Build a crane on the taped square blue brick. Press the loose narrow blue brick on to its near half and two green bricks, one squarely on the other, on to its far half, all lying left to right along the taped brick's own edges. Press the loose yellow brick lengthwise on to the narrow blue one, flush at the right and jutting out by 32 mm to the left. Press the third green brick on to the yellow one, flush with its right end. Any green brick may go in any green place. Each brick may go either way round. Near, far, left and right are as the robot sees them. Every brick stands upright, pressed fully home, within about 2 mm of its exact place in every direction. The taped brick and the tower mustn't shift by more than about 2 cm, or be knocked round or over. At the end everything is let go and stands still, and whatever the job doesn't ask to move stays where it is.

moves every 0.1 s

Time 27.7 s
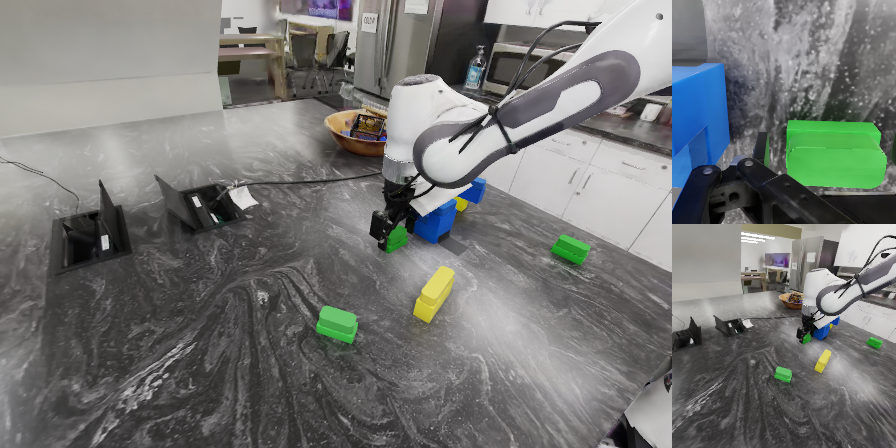C535 R540621393506600504423507437087e629505333

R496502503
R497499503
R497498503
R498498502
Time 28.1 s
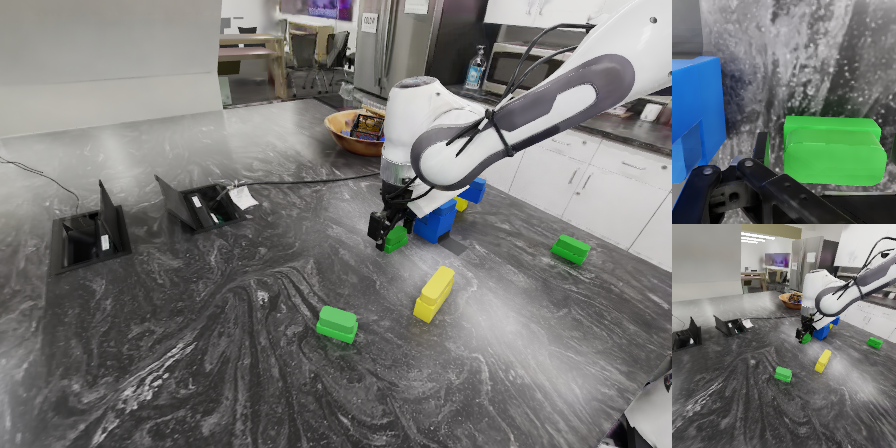C535 R539622394505600505423507437087e628506333

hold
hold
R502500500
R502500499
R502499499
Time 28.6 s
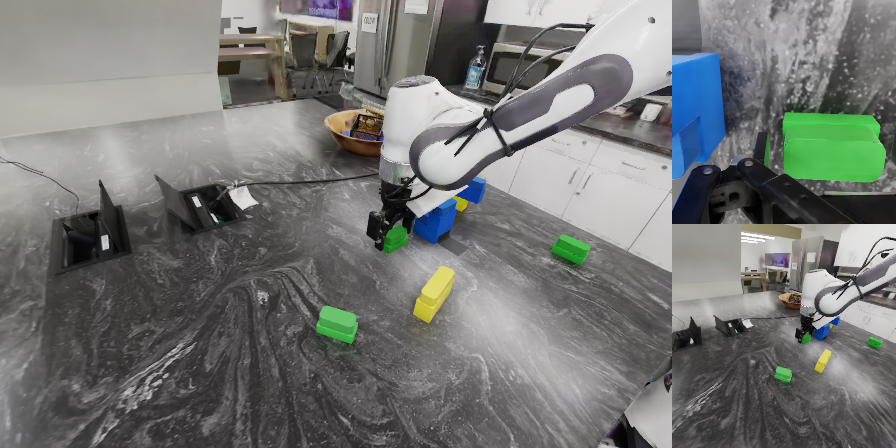C535 R538622394505600505423507437087e628506333

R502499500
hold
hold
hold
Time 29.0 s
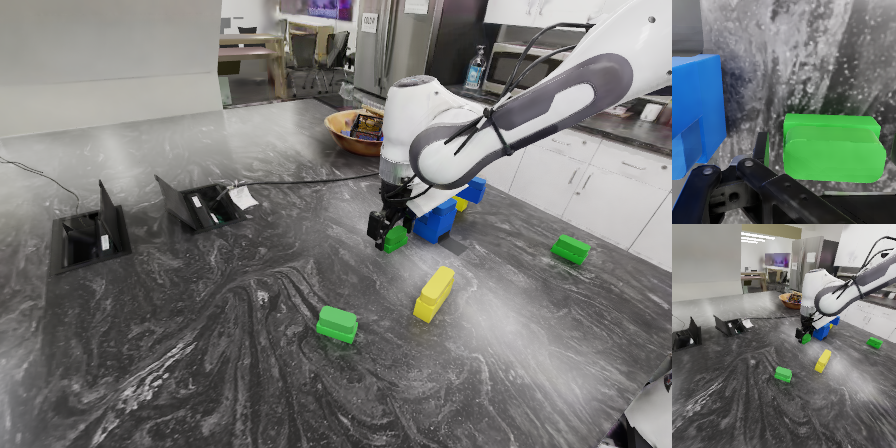C535 R539622394506600504423507437087e628506333

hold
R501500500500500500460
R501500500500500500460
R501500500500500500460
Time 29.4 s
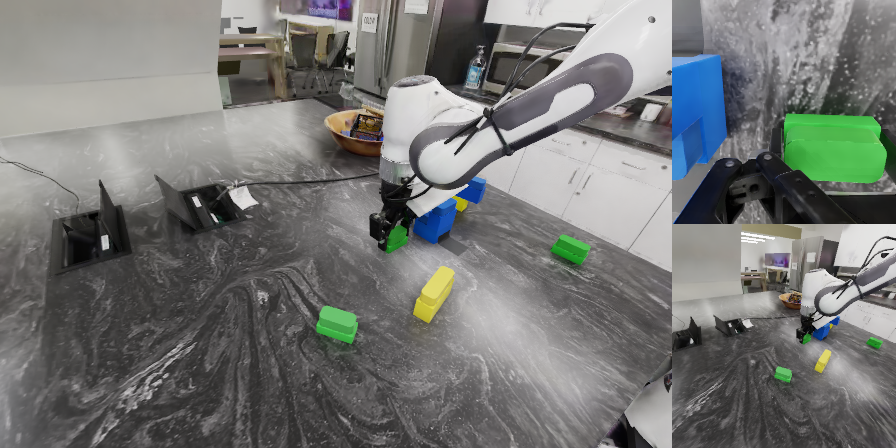C535 R539621394506600504423507437066e628506333

R501500500500500500460
R501500500500500500460
R501500500500500500460
R500500499500500500460
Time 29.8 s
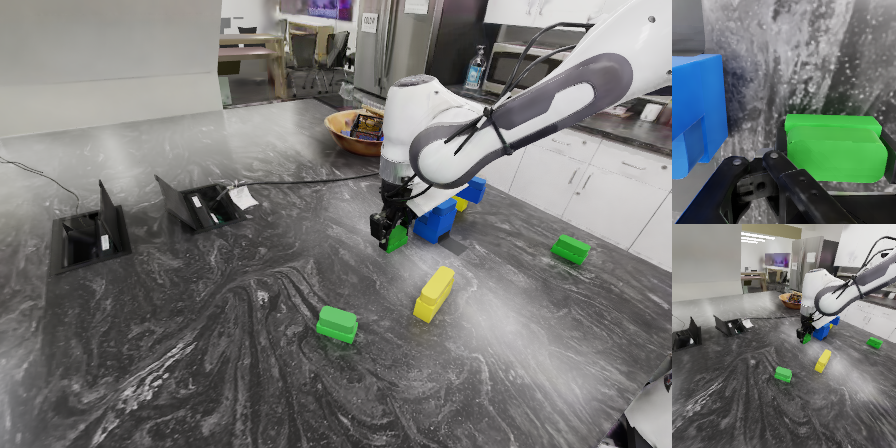C535 R539621394506600504423507437063e628506333

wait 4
R500488499
R501476500
R505459506500500501490
R510445511
R522444523499500502490
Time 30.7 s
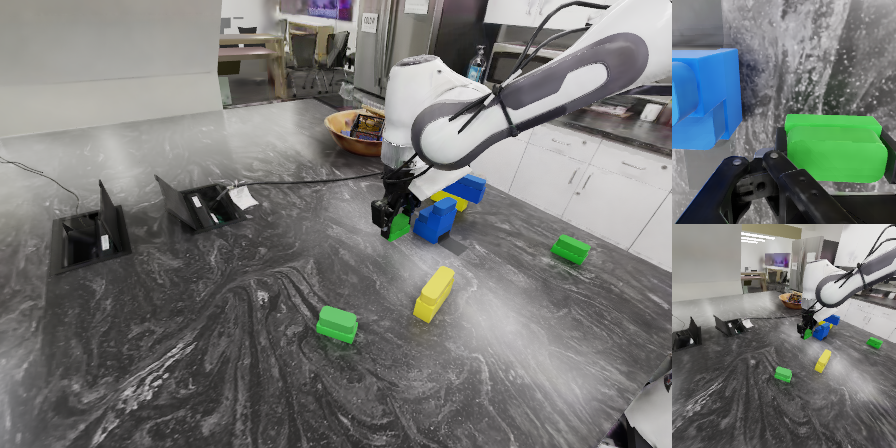C535 R540612396506600504422508438063e631505332

R533449533
R538465538498498502490
R537479536498498503490
R530489528498497503490
